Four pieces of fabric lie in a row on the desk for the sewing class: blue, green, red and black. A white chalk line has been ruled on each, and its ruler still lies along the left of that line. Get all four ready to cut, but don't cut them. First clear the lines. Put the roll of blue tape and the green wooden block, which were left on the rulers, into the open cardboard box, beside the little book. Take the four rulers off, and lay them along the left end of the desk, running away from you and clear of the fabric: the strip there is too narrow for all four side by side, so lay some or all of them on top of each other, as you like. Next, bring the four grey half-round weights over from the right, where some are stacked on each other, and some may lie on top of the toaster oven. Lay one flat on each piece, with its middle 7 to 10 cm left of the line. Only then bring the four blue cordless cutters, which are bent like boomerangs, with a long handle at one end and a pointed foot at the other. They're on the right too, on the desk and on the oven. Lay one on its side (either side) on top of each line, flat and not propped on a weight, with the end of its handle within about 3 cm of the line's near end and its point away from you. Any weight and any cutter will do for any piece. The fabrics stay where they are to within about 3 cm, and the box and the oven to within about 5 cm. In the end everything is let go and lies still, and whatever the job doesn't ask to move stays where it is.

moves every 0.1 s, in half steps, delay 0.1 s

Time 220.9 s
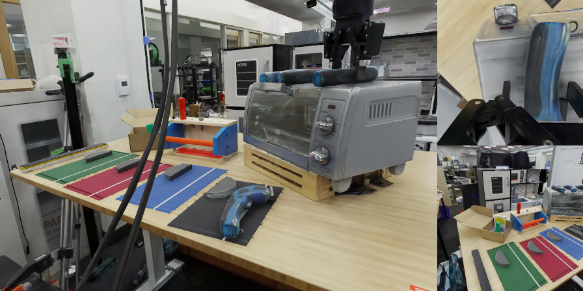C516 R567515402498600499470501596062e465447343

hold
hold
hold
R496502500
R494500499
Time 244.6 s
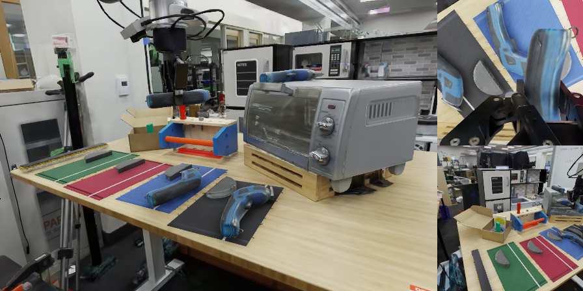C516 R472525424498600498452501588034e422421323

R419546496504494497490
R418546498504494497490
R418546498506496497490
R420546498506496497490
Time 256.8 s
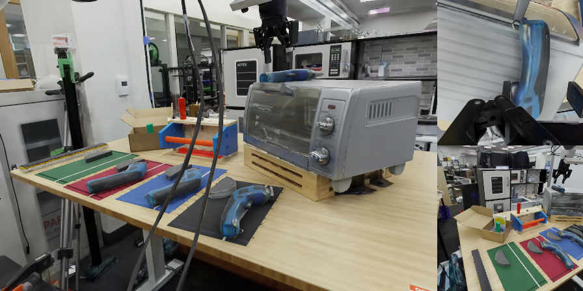C516 R542505459511599508438500578062e459460364

R504542505
R502534501
R499528497
R497522496
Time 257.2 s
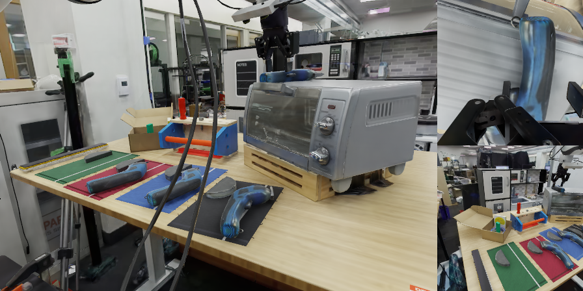C516 R543511460511599509438500578062e459461364

R496520495
R494518495
R492510494
R493508492
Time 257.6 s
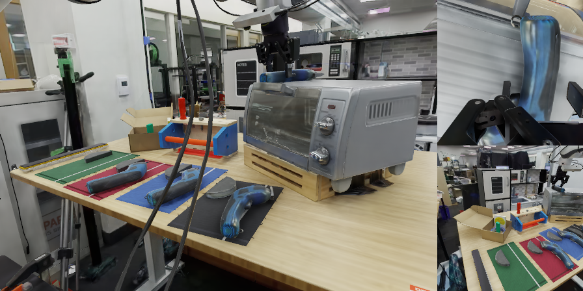C516 R544515461511599509438500578062e459461364

R493506492
R493502492
R492500494
R492498494
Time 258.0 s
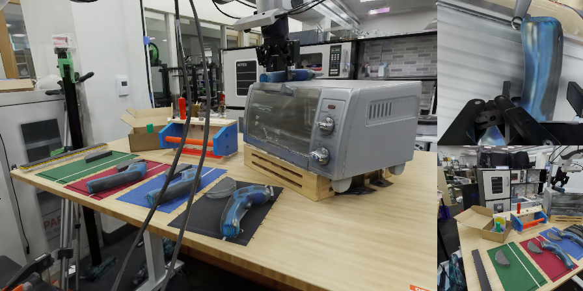C516 R544516461511599509438500578062e459460364

R492498494
R494498495
R489502490
R489514487
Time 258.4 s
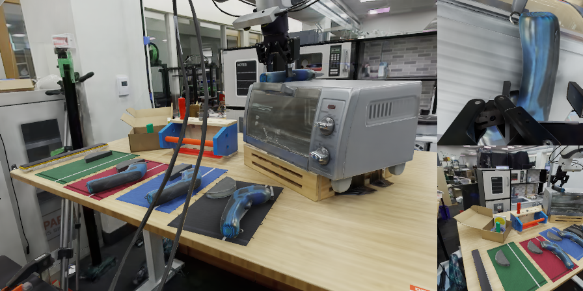C516 R544514462513599511438500578062e458459363

R491524486
R494530490
R498526495
R501516498
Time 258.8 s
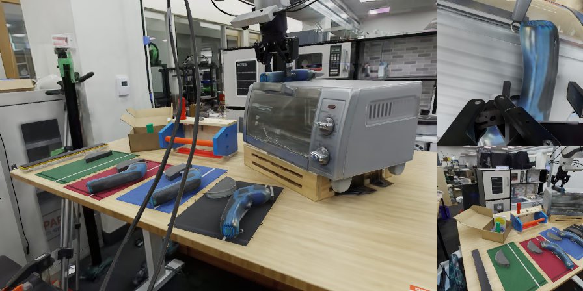C516 R543515460512599510438500578062e457456362

R502504501
R503498504
R503496504
R503496504
R503496504
R504496502
R504496502
R504498502
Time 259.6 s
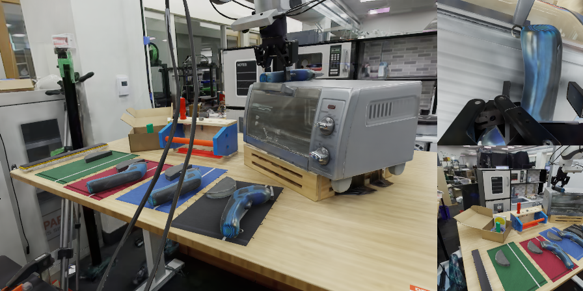C516 R543516460512599510438500578062e457456362

hold
hold
hold
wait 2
R500502500500500500460
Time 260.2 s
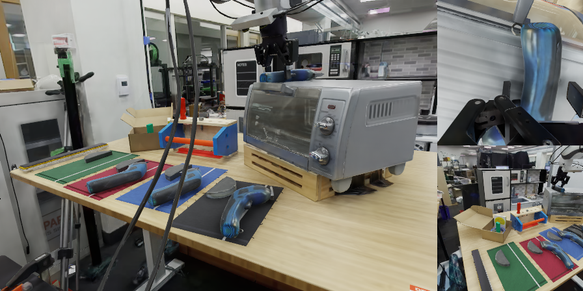C516 R543516460512599510438500578062e457456362

R500502500500500500460
R500502500500500500460
R500502500500500500460
R500502500500500500461
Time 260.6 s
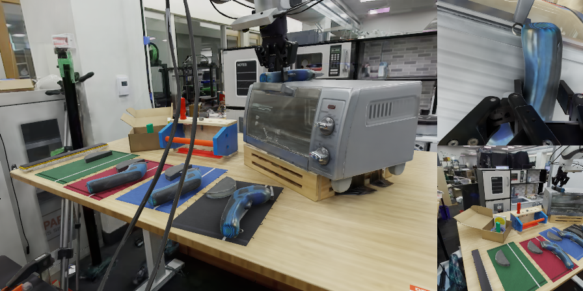C516 R543516460512599510438500578037e457456362

R500502500500500500466
R500502500500500500466
R500502500500500500466
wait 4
R497484501
R497468501
R475450500499498502490
R452434502499496502490
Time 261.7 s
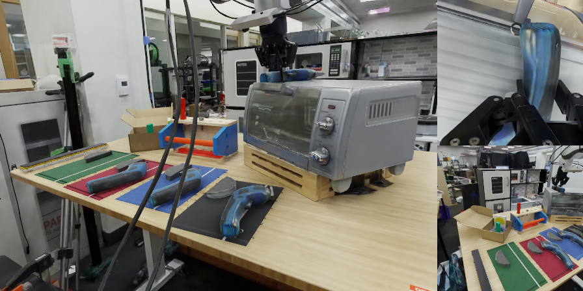C516 R543515460512599510437500578034e457456362

R428434500499494502490
R407440496497494501490
R393452489496494503490
R383466482495494504490
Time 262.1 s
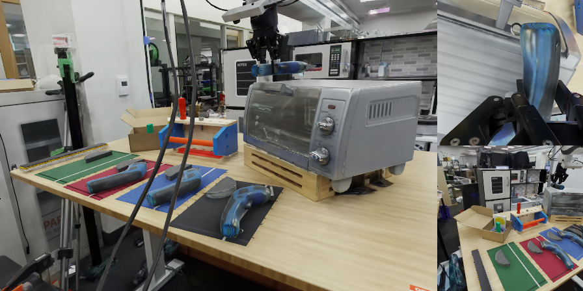C516 R535510463512599510434500575034e454453362

R383476477497496505490
R387482475498498504490
R390486474499498502490
R391488475499498502490
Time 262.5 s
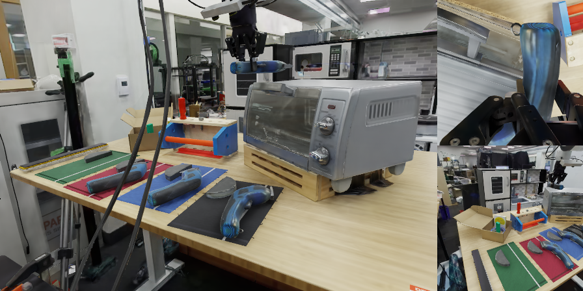C516 R520508463509599508430501572034e447445359

R391490475499496502490
R393490476
R395492477502496501490
R395492477502496501490
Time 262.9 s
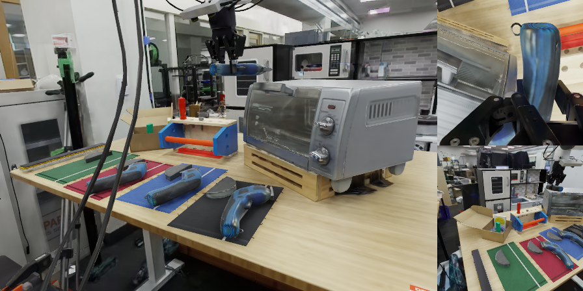C516 R505509463507600506427501568034e440439355

R395494477502496501490
R398496476500496500490
R399498477500496500490
R401500478502498501490
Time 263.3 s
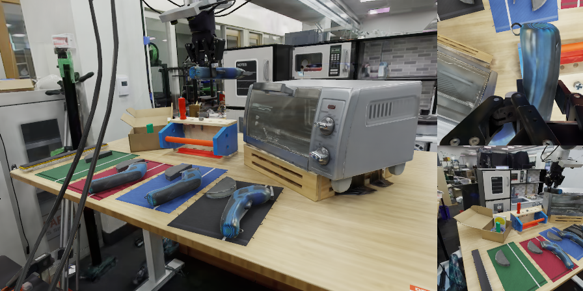C516 R490511463505600505423501564034e435435351

R402504476503498499490
R405506475503496499490
R405510475503496499490
R407514474503496499490
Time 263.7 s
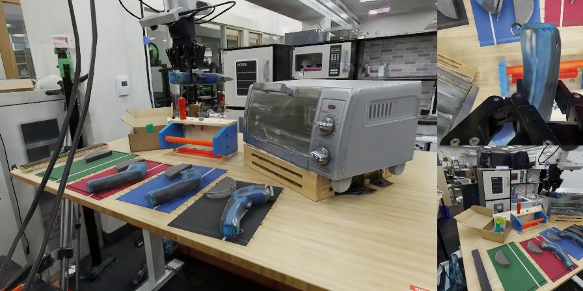C516 R475514463503600504420500560034e431432349

R409518475503496499490
R412520474503496499490
R414522475503496499490
R414522475504496497490
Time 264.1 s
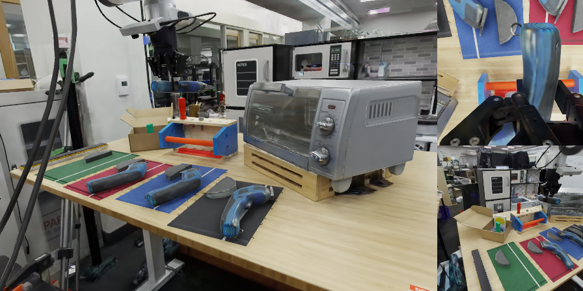C516 R461519462502600503417500555034e427430347

R415522476504496497490
R415522476505498498490
R417522477505498498490
R419524478505498498490
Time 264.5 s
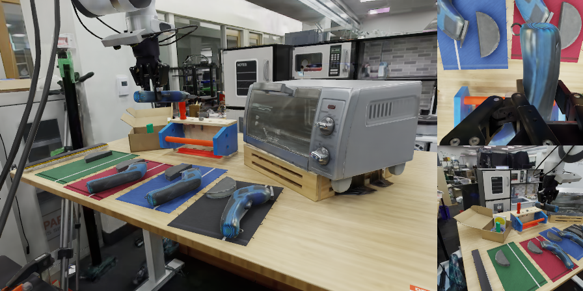C516 R448526461502600503414500551034e424429345

R419524478506496497490
R420526481506496497490
R420526481506496497490
R422526481506498497490
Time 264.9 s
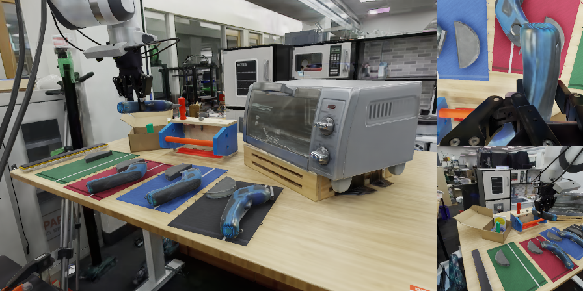C516 R435533460502600503411500546034e422429345

R423526482509498496490
R423526482509498496490
R422528484508498497490
R422528484508498497490
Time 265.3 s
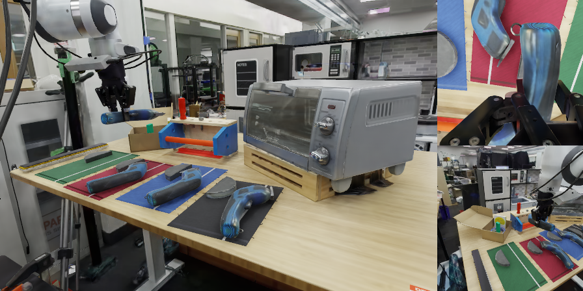C516 R422540460503600505409500541034e419429346

R425530488508498497490
R426532491508498497490
R425534492508498497490
R424536494508498497490
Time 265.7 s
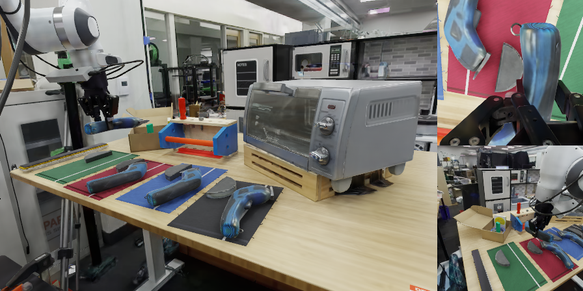C516 R411545458504600507407501537034e417429346

R423538496508500497490
R425538497508500497490
R427542498507500499490
R429544497507500499490
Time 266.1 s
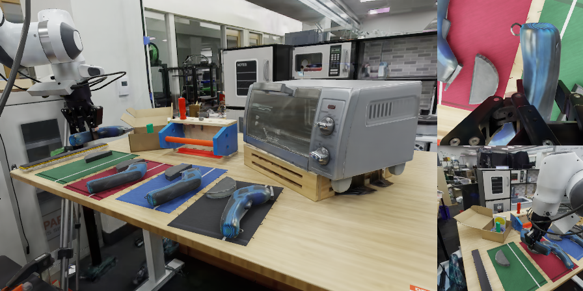C516 R396553458505599510405501532034e414431350

R436552498507500499490
R443556497507500499490
R462540498506502501490
R478540500506504501490
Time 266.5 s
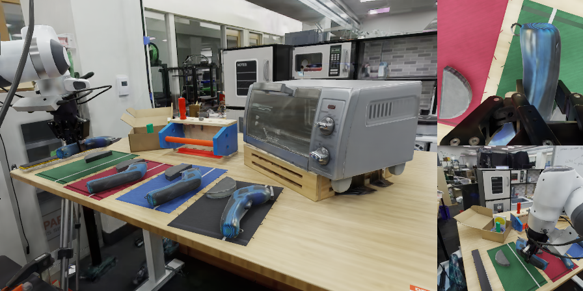C516 R386562457505599512404501529034e412434354

R487536502506504501490
R494534503506504501490
R496526500504506500490
R500522500504506500490
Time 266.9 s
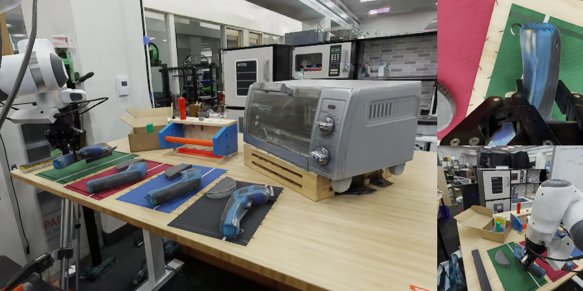C516 R382569457504599513404500527034e411437358

R504516502505506498490
R507512504505506498490
R507510504505508498490
R507506504504508500490
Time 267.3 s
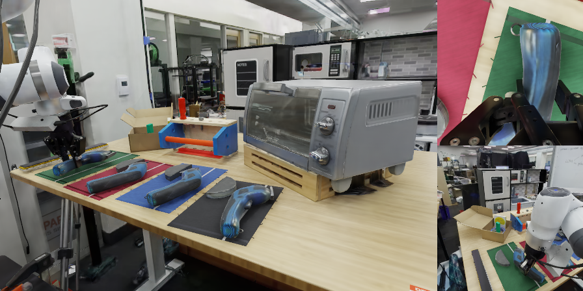C516 R381574457504599513404500526034e410439361

R509504505504508500490
R509502505504508500490
R509502505505508498490
R509500505505506498490
